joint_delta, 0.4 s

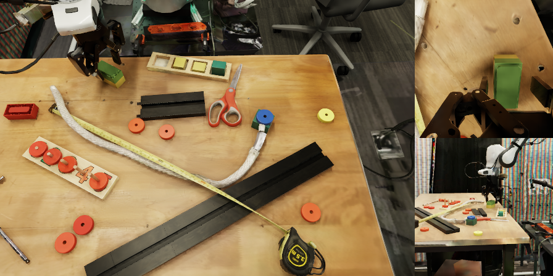R joints 1 -4 -16 -150 -1 148 -71, 426 -111 35, 3 0 -100, -83 55 -3, 56. Camera 892 125 541, -46 1 -89, 3 100 -1

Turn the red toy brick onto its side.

R499499500504501500499499
